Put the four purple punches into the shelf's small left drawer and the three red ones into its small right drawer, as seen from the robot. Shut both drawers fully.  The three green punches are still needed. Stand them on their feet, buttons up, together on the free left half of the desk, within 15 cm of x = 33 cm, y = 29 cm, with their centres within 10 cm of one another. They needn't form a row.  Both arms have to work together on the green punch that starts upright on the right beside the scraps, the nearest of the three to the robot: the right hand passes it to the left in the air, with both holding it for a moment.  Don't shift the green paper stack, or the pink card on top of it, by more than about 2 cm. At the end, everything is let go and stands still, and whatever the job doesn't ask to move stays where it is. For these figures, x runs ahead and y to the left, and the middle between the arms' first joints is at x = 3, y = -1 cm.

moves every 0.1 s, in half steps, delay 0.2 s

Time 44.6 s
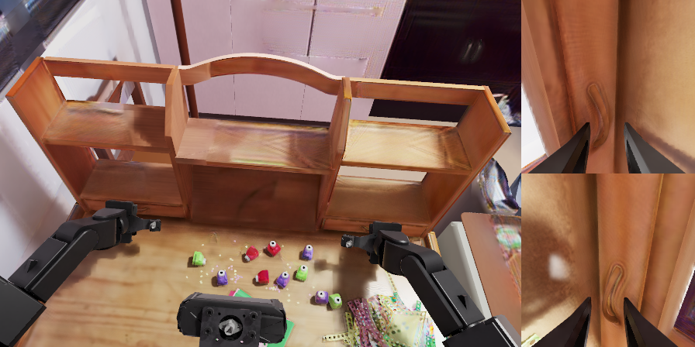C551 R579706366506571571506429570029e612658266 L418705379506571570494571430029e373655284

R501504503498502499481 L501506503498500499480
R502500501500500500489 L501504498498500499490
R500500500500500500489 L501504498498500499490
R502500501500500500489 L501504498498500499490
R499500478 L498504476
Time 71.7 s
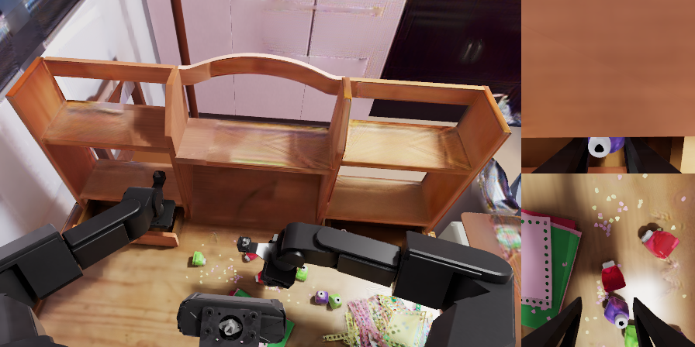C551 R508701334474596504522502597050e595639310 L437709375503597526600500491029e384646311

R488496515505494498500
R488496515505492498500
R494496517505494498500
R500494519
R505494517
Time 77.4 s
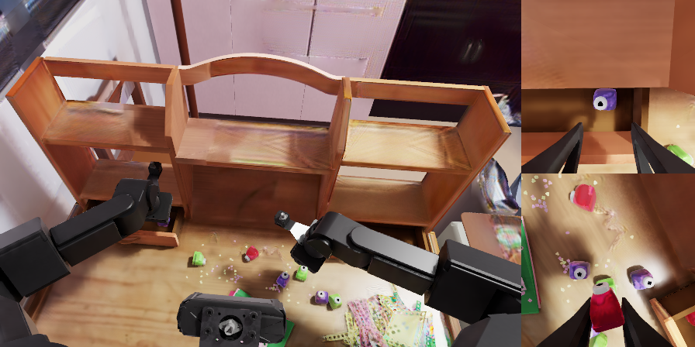C551 R528694342480596518560498580028e608635300 L438696370503596528599500490046e380640310

R551506495496530499490 L506502428497510501500
R542504496498522499490 L502502441497508501500
R542508496497522501490 L514502443497510501500
R547512493496530501490 L522498438499512502500e492490497
R561512501496536501490 L541504427497516501500e504494508
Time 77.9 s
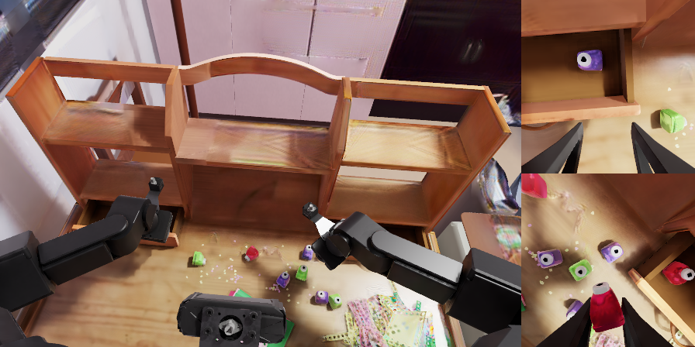C551 R540692344484596522577498564028e614632293 L440695358505596527599500483046e376640306

R562510509496538501490 L549500439497516501500
R557514520496540499490 L566496464501516498500
R556516526496540499490 L583496476501516496500
R557522535496540501490 L581500480501514498500
R555522541496540501490 L578500483501514498500
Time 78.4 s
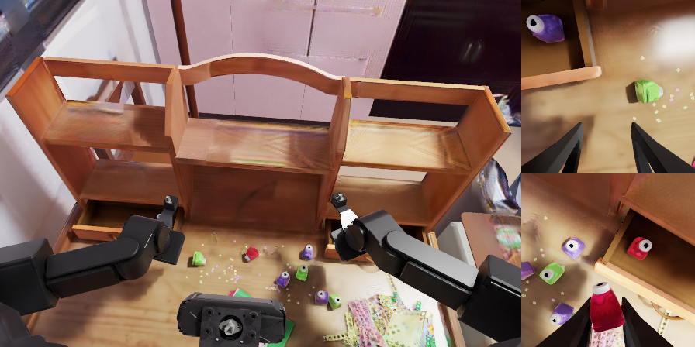C551 R553691348490596527593499536028e617632289 L451696346506597525597501474046e380641309

R553524547496542499490 L575502486500514500500e561496556
R545524548496540499490 L574504488500512500500e567492558
R531536545496534501490 L573502492501512503500
R528546542497530501490 L572506489500512500500
R518562521496518501490 L571510491499512502500
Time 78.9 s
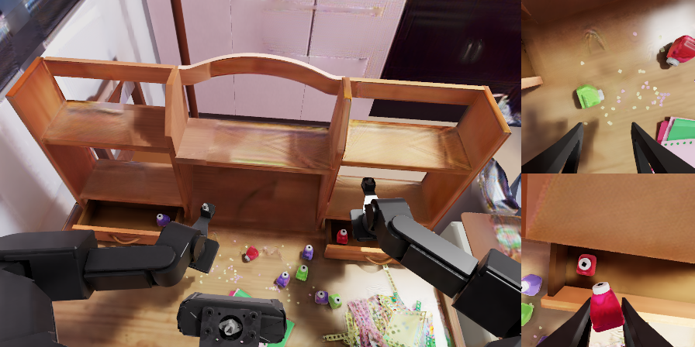C551 R567693358500596528600499502028e616633289 L470696342510597524594499465046e396644321

R504578499491508501490 L565508496501508503500e571496538
R498586487491502501490 L568506499501508503500e573492539
R499578491 L568506494501512503500
R499552491 L567508496501510503500
R499532491496504501490 L566512494499508504500
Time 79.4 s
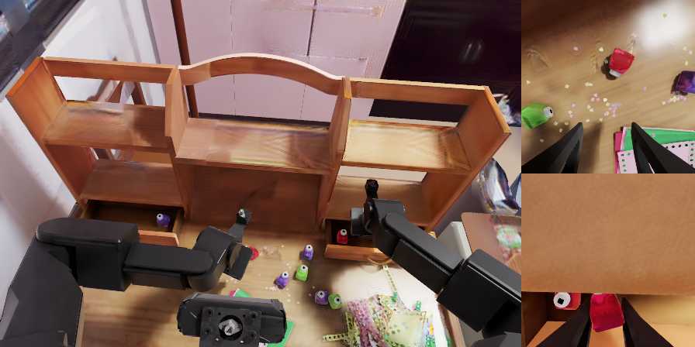C551 R570704364502596528600500493028e612639292 L491697339513596524589499455046e415645330

R496522494 L568508499501508503500
R494522492 L565506497501508503500
R493524489 L537506498e543486515
R493524489 L529506502501504503500e536484513
R496518492 L528504506503506503500
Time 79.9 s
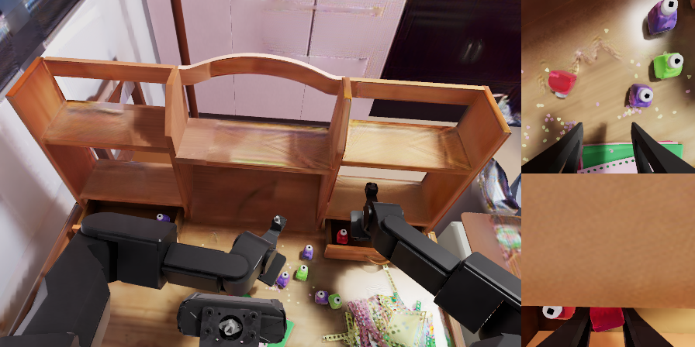C551 R570706364503596528600500492028e611640291 L506699336515597521586498449046e430647334

R499508497 L533506503
R500504500 L530504498501504503500
L512504502
L508504503
L508506503499502502500
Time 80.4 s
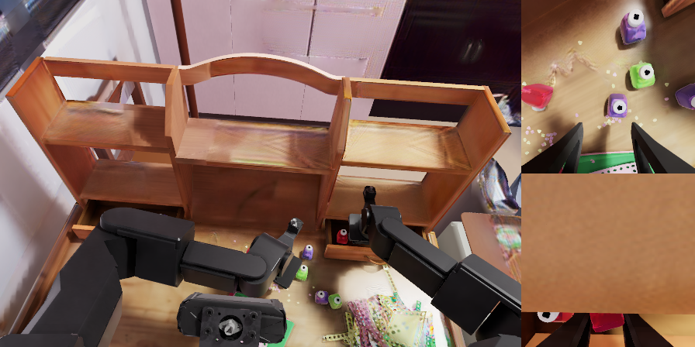C551 R570708363502596527600500491028e611641291 L514699336515596522584499446046e438645335

L515504501
L512504502e519488507
L515504501501502503500e519486507
L513498505
L509500505
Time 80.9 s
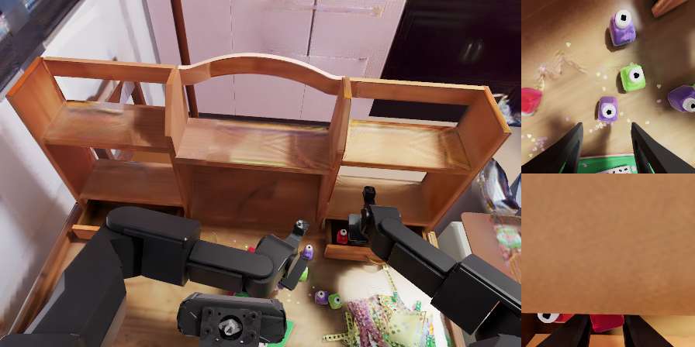C551 R570708363502596527600500491028e611641291 L517700335515597520583499445046e441645335

L501502504
L495502507
L495502507
L495502507
L496502505
hold
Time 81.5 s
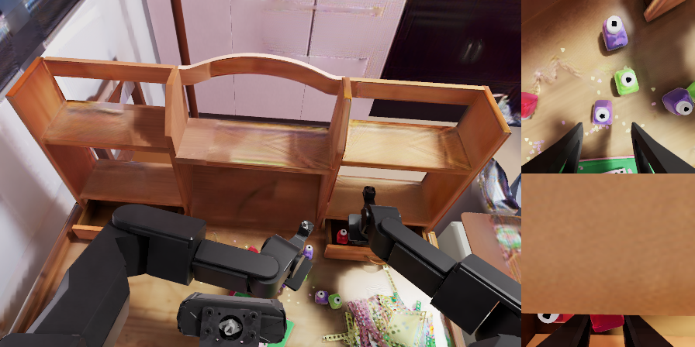C551 R570708363502596527600500491028e611642291 L519700335515597521583500444046e443644336

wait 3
L494516500500506500500
L488534498498512499500
L482550498497506501500
L479564495
L492558493
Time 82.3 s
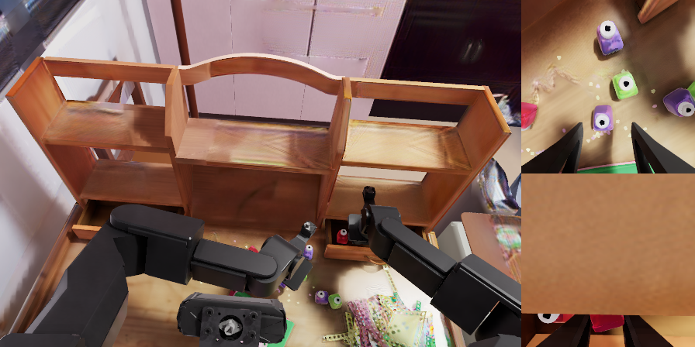C551 R570708363502596527600500491028e611642291 L519703336517596522579500438046e442645336

L496550494
L495532496
L496518492
L499508491
L499508491
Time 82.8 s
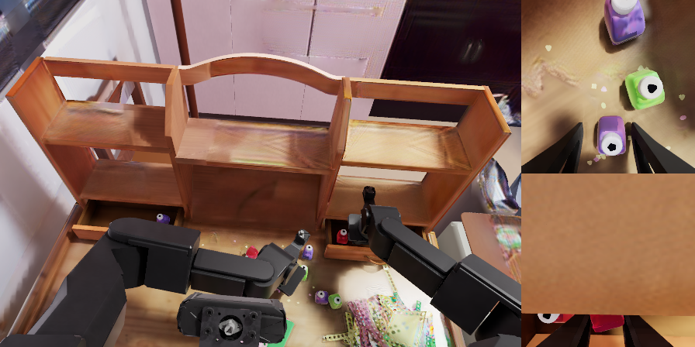C551 R570708363502596527600500491028e611642291 L517712337515596521579501439046e440650333

L499502491498500499493
L499498491498500499493
L499496491498502499475
L500498494499502497479
L501480498501500498490
L503460503503500497494
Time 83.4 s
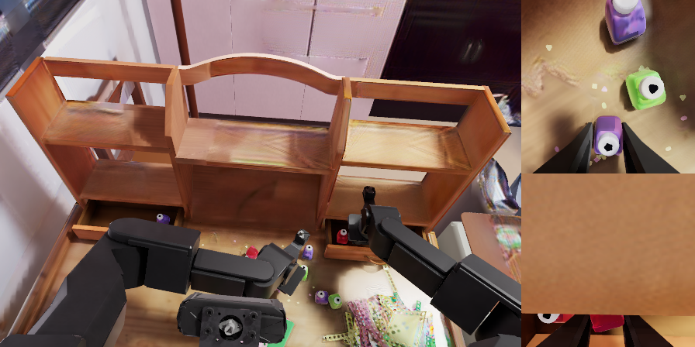C551 R570708363502596527600500491028e611642291 L517712337515596521579501439026e440650333

L508434503504502495494
L506420502504504495493
L505430493499504496490
L501448485496504499504
L500472487
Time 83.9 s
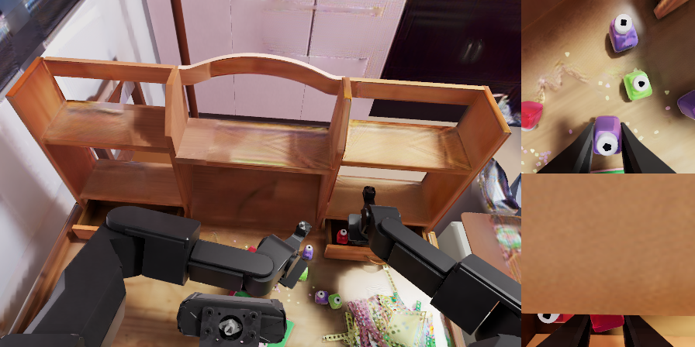C551 R570708363502596527600500491028e611642291 L517702337515596523580502440025e440645336

L505484493
L503494492
L503494492
L503494492
L503494492
L502494494
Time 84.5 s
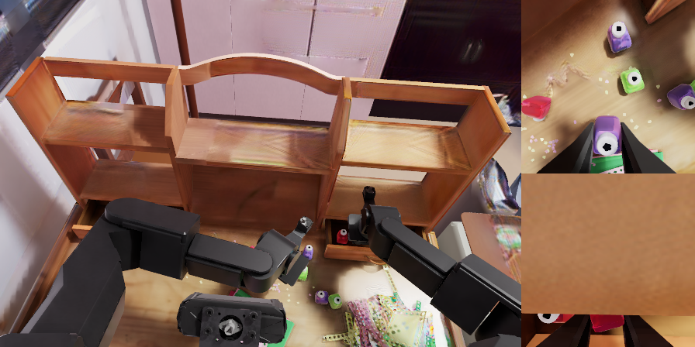C551 R570708363502596527600500491028e611642291 L517698336515596522579501439025e440641337

L501496498498500499490
L500498500500500500504
L501496503
hold
hold
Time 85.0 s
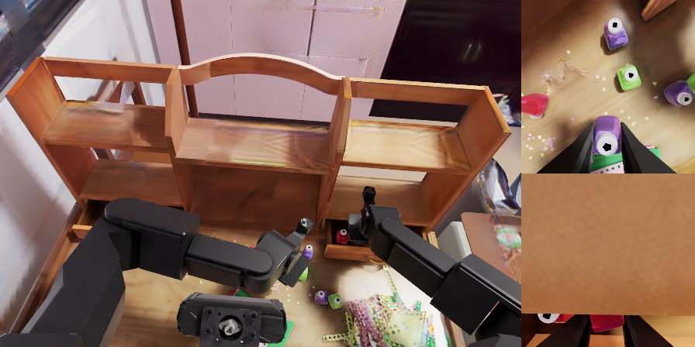C551 R570708363502596527600500491028e611642291 L517697336516597521579500439025e440641337

hold
hold
R500500500500500500514 L477500505500496500500
R500500500500500500510 L456500510500492500500
R501472504503500499507 L433500516500490500500
R503444510505500498500 L426500518498488499500
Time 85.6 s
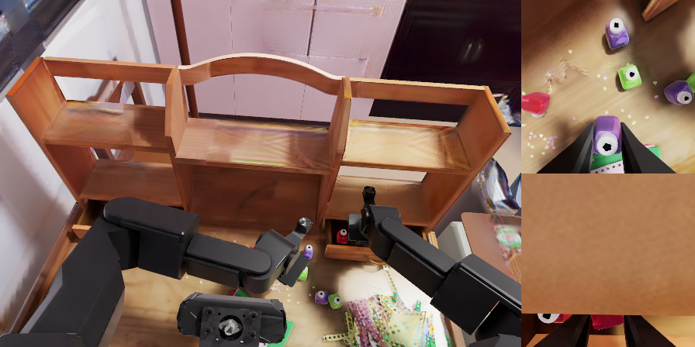C551 R570708363502596527600500491033e611641291 L515697336516596521580500439025e438641337

R491426497504486499514 L426498516498488499500
R481414487504474499514 L431498516500488500500
R479440463501466498508 L430500513500488500500
R471468451499460497500 L430500511498488499500
R466482446498458499500 L428502511498488499500
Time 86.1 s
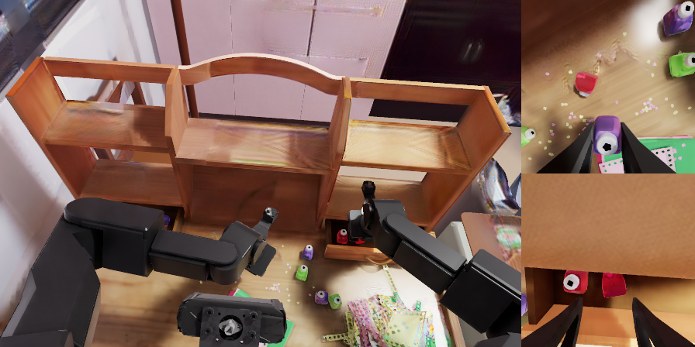C551 R567699359499597524600500500049e613637291 L498695341513596523585501447025e422639336

R468480446498460499500 L427504508498490499500
R471482445497460497500 L428506506496490499500
R469482449499458497500 L426504510496488499500
R465480460501460498500 L426504510497488501500
R466478469501460496500 L426504510497488501500
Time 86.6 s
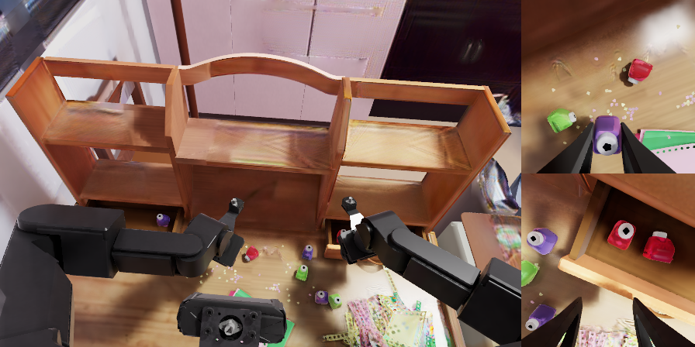C551 R558698345492598517593501536050e617633287 L480694346511596525590501456025e405637330

R461480480501460496500 L429504509498488499500
R456484486501460496500 L426504510498486499500
R450486497501458496500 L425506507497488501500
R439488506501458498500 L426504510497488501500
R440490519501460496500 L426506512497486501500
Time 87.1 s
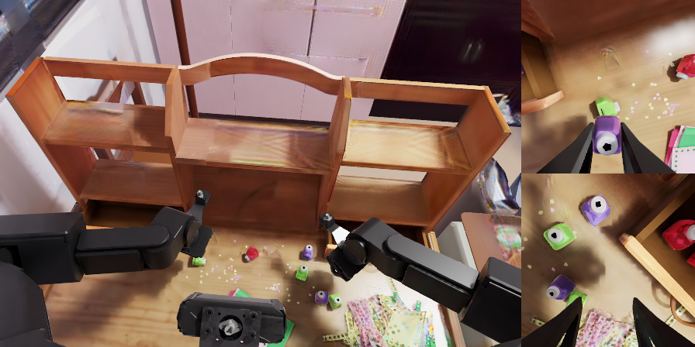C551 R550698337490599510575501566050e617631289 L463693350509596526594501465025e390634322

R447494530502462494500e459480566 L426504518500486500500
R447496534502464494500e454474569 L426508523497486501500
R448496532500464494500 L423510532497484501500
R445498529499464496500 L427512544497482501500
R448500528500462494500 L428514549499482504500
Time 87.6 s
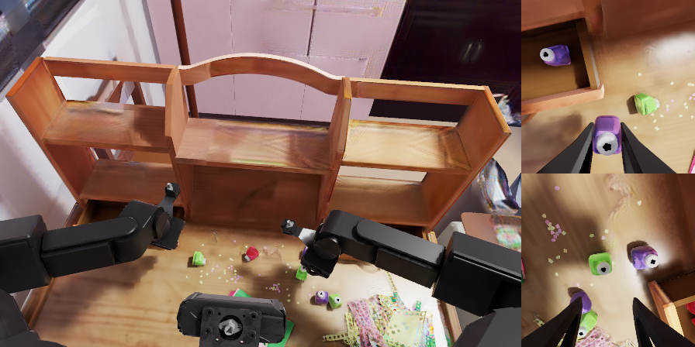C551 R534698340490599505546500589050e607629303 L448692354508596526596499472025e378630314

R448496532502464494500 L434514555499482504500
R447496536502464494500e435466564 L437512558497482501500e491504488
R447498534503464492500e431462563 L437510565499482502500e496506492
R451496536505464491500 L436514562499482502500
R447498534505464493500 L445534548497486503500
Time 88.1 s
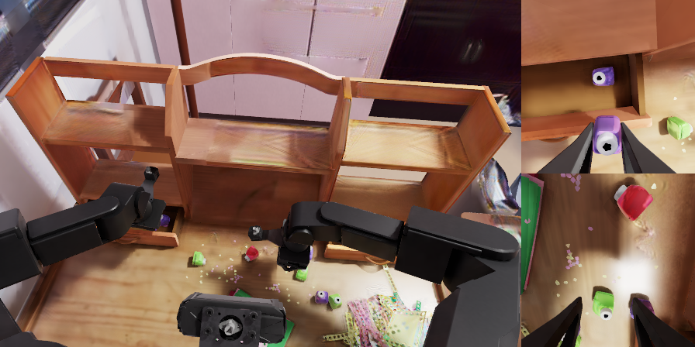C551 R518700344493600499507502600050e591627318 L434692368506596527599499483025e374628310

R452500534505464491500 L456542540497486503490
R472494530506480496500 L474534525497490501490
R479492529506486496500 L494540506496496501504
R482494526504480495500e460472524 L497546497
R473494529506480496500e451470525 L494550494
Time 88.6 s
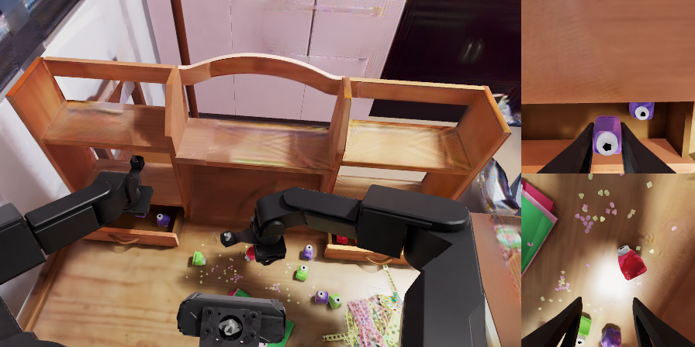C551 R506701347496600498482502598050e576624327 L426697376502596527599501490025e375629311

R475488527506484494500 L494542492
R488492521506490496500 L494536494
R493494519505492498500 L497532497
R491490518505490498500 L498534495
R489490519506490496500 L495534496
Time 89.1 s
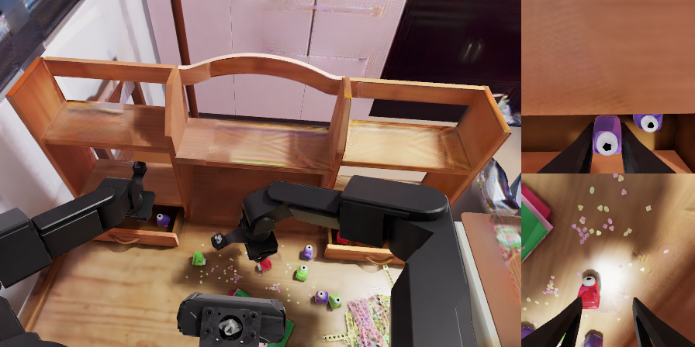C551 R501702349498600498469501595050e568622331 L426703377502596527599500490025e376632311

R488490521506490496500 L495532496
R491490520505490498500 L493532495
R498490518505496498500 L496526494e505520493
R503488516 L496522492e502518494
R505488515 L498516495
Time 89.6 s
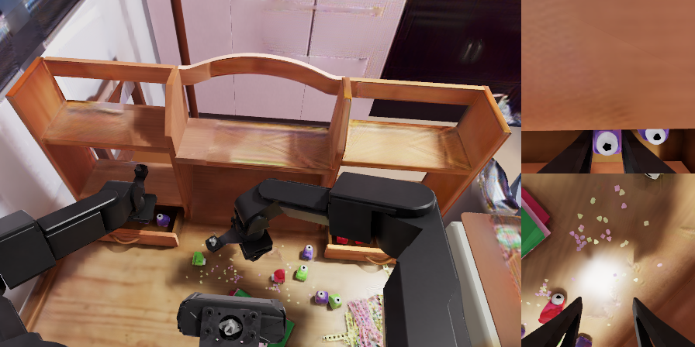C551 R497702350499600498461501592050e564621332 L426706377502596527599500490025e377633311

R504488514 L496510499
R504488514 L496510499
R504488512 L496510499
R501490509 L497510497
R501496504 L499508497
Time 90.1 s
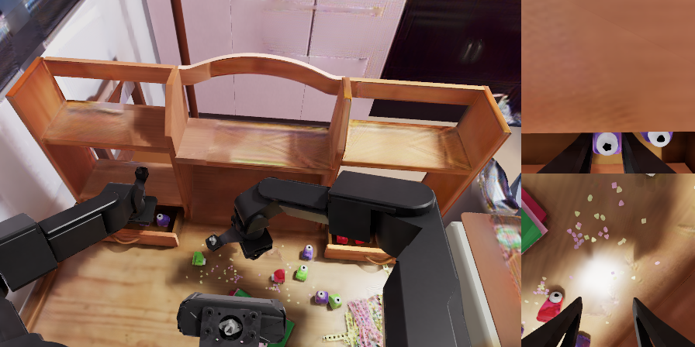C551 R498702351500600499461501592050e563621332 L426708376502596526600500490025e378635311

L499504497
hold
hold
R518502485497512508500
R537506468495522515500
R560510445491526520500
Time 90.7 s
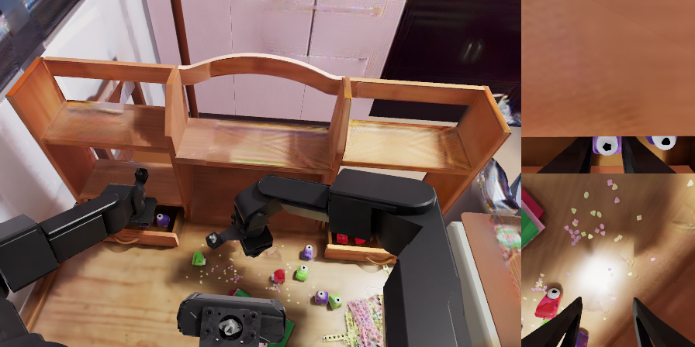C551 R498701352500600501462499593050e565620332 L426709376502597526600500491025e378635310

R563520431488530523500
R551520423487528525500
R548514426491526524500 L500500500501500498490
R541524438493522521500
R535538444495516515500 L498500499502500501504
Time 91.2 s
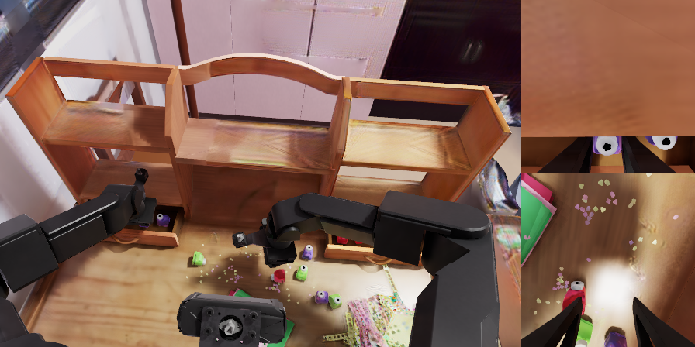C551 R512703344481598500492498600050e586626321 L426709376502597526600500491025e378635310

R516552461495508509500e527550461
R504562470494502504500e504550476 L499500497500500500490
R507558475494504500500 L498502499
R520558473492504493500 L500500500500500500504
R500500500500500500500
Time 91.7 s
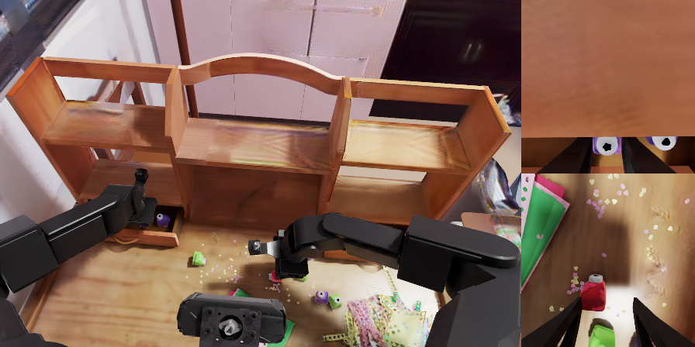C551 R514705341471596504497495600050e595631314 L426709376502597526600500491025e378636310

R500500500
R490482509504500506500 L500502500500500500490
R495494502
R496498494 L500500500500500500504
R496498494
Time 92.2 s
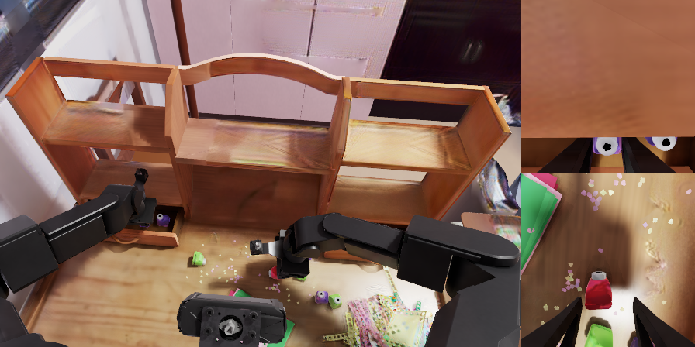C551 R515707341473596504498495600050e595631314 L426709376502597526600500491025e378636310

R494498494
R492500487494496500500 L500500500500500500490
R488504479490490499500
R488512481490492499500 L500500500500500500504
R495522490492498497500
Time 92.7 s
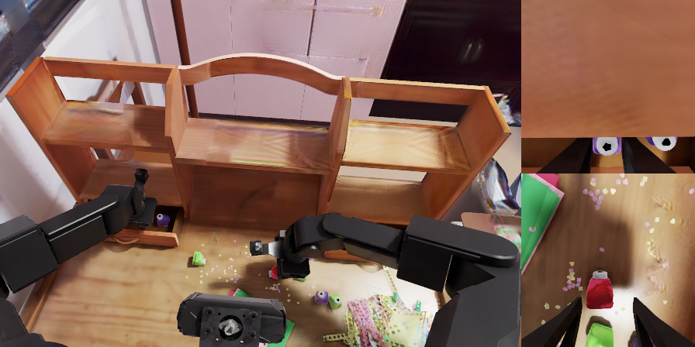C551 R515707340473596502496496600050e595631314 L426709376502597526600500491025e378636310

R504528499
R504532501498502499500 L500500500500500500490
R503524497
R504520489 L500500500500500500504
R504516489
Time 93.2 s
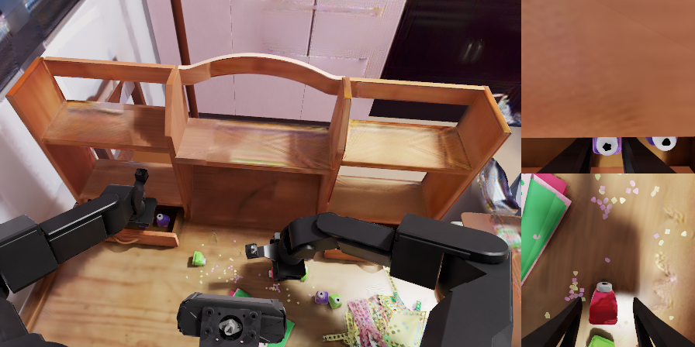C551 R513709340473596500493498600050e592632316 L426709376502597526600500491025e378636310

R504514489
R503512491494500498488 L500500500500500500490
R503508492496500499488
R501502498498502499474 L500500500500500500504
R499500497498500499481
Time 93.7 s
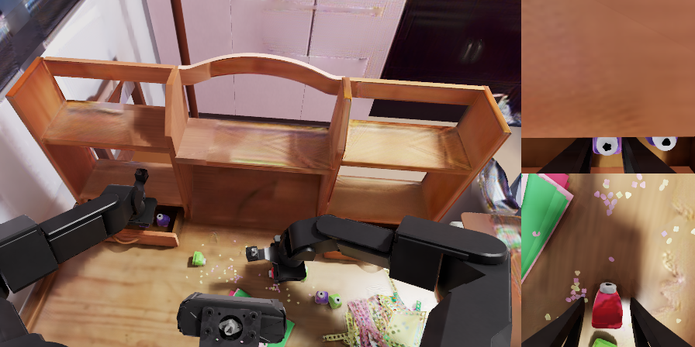C551 R513711339473596499493499600041e592633315 L426709376502597526600500491025e378636310

R497482501502500501491
R497466508504500501493 L500500500500500500490
R496440505503500503493
R495418509505500504493 L500500500500500500504
R499422508505498504490
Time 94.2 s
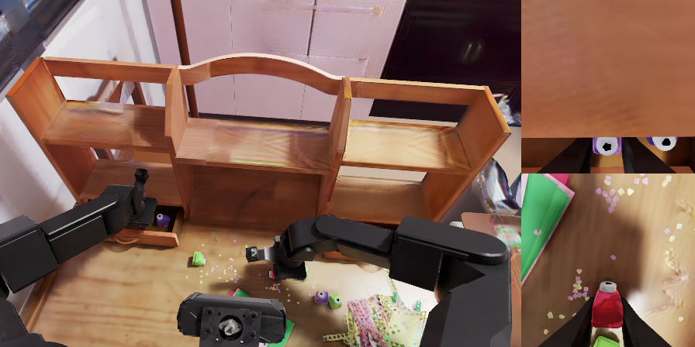C551 R513710338475597498493500600026e592632315 L426709376502597526600500491025e378636310

R504440499499500502490
R504466495 L500500500500500500490
R501476503e511496493
R504482508e508498494 L500500500500500500504
R502486505
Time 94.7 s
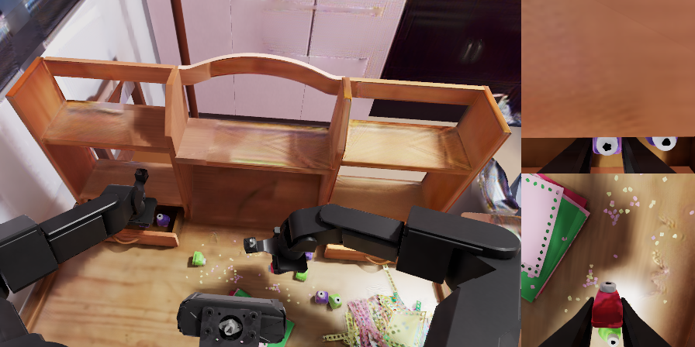C551 R513699338475597497493501600026e594627316 L426709376502597526600500491025e378636310

R505494498
R505494498 L500500500500500500490
R503494499
R500496500 L500500500500500500504
hold
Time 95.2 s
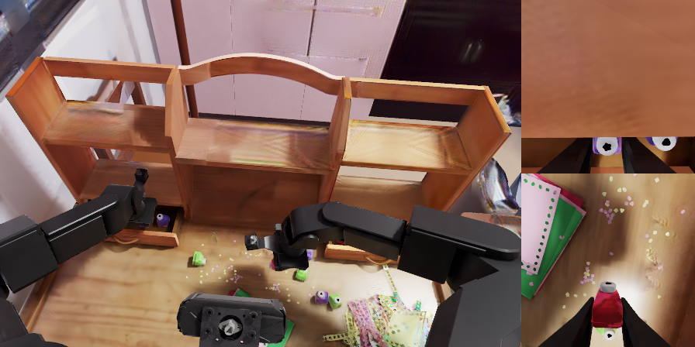C551 R513697339474597498494500600026e595627315 L426709376502597526600500491025e378636310

hold
L500500500500500500490
hold
L500500500500500500504
R518498502500512500490 L500500500500500500514
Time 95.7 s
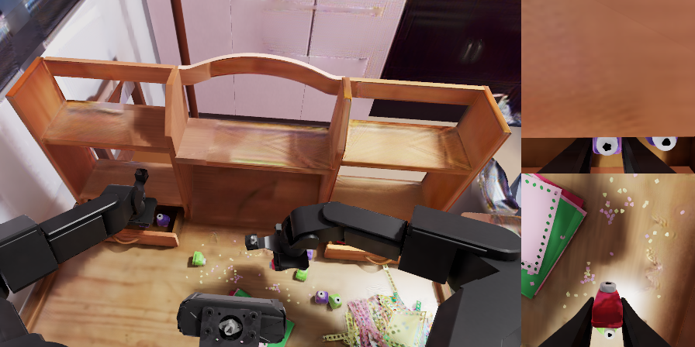C551 R513697339474597498493500600026e596627315 L426709376502597526600500491025e378636310

R537496505500524500490 L500500500500500500511
R554496502497532501490 L500472506502500501507
R557502495497536501490 L500446511506500500500
R556504492497536501490 L509426499506506500512
R552502491496534501490 L514418486506510500512
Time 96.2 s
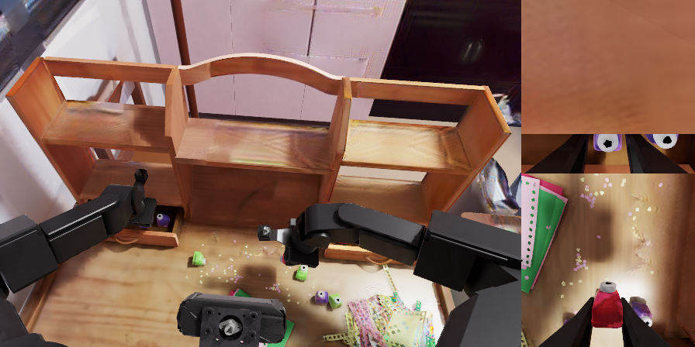C551 R521695341474596505512498599026e602626310 L426708376502597525600500491034e377635310

R551500495496534501490 L527446461503518499508
R546500495497532501490 L536474441498524499500
R531504492497520501490 L526492452498518499500
R532504492497522501490e520512467 L527496448500518500500e489504483
R541502498497532501490e525512460 L527498437497520501500
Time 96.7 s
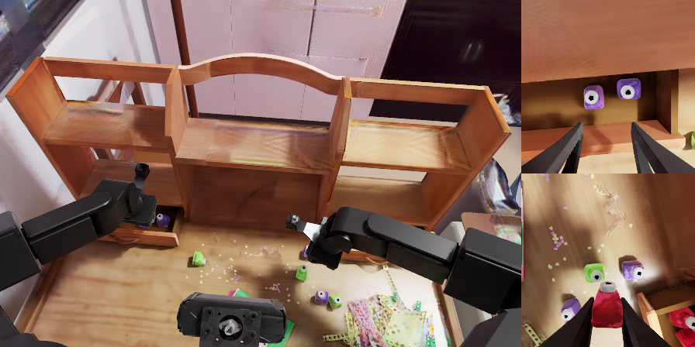C551 R535694343477596512542498591026e612625299 L430696369505596526598500481046e373630308

R556502499497538501490 L538498424496524499500
R558502499497538501490 L541490432501526498500
R552502504497536501490 L546496431498528499500
R549504505497534501490 L551500433498528499500
R548506509497536501490 L560500445500528500500
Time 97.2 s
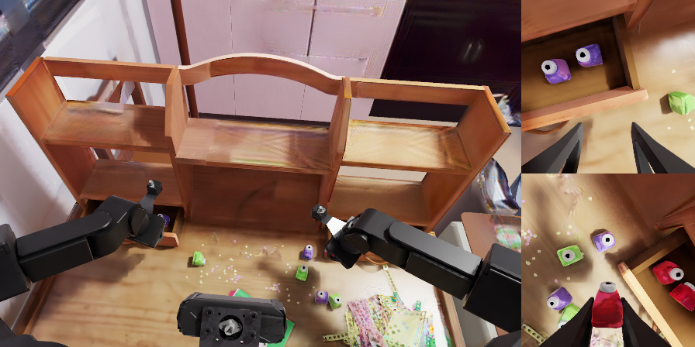C551 R548693344481596519568498574026e618626291 L438695355510596525593500464046e371630305

R551506512497536501490 L568502452498528499500
R550508516496536501490 L584504462497530497500
R553510523496538501490 L583500474501528498500e542534532
R556514528498540499490 L579498481503526499500e545530535
R561516530496542499490e499518491 L583498481499526496500
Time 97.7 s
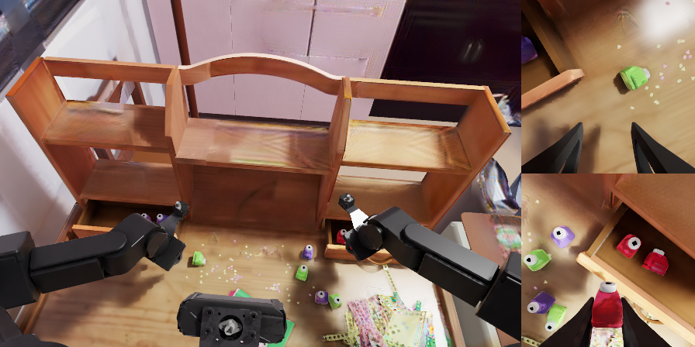C551 R560692349487596524589500546026e621625286 L453696344514597521581501442046e377634310

R560518528496540501490e498520493 L579500479500526500500
R556516533497540501490 L578496490503524499500
R553516531496540499490 L578498490501524498500
R550516533496540501490 L572500489502524501500
R536530530497534503490 L570504493502524501500
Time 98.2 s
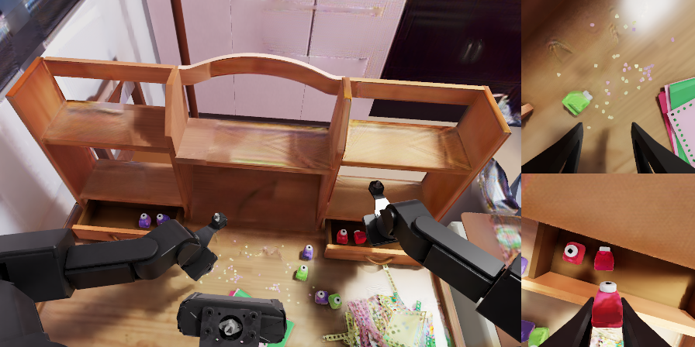C551 R574692356497596527599499516026e621627284 L471697339520597517569499427046e387640317

R535544527497530501490 L572504494502522501500
R518564509493518502490 L570504495501522503500e565494544
R505574498493508502490 L572502494502524501500e569490546
R498572495496504501490 L569500497503522503500
R497566497 L570504493501522503500
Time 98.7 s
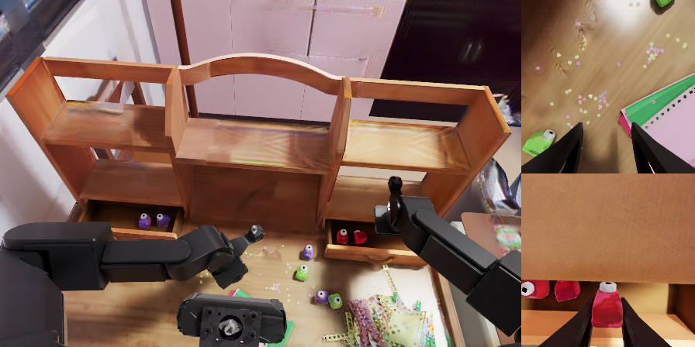C551 R582700362502596528600500493026e618631286 L491697334524596513549499413046e403643327

R497544497 L573506492502522501500
R499526497 L570504495502520501500
R499516497 L570504495501522503500
R499516497e494516498 L572504496501522503500e575480529
R499516497e494516498 L572504496501522503500e577478527
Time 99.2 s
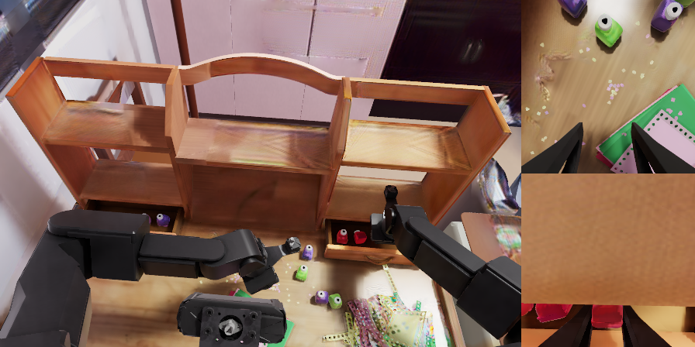C551 R582706362502596528600500492026e617635287 L507698331526596508532500405046e418643333

R496518499 L568504499503522503500
R496512499 L569504497502520501500
R499506497 L565506497501518503500
R501504498 L541502504501510503500
R501504498 L534502506504508501500
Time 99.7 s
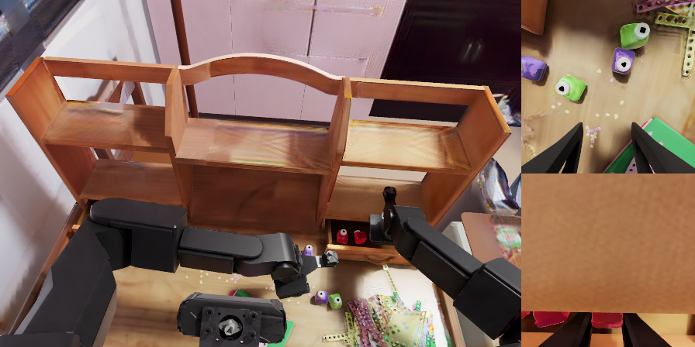C551 R582707362502596527600500491026e616636287 L525699326527596503512499401046e435641337

L530504504501510503500
L535502502501510503500
L535498504502508501500
L517498506
L510502508504502501500e519480507
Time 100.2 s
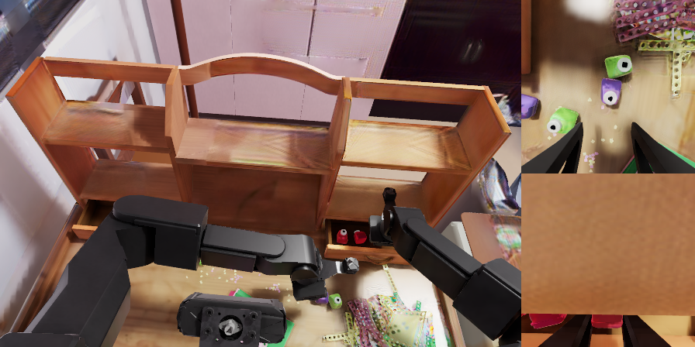C551 R582708362502597526600500491026e616637287 L534700325527596500502499400046e445639338

L513500507502504501500e519480507
L515498505503506503500
L518498504
L518498504502504501500
L516500503
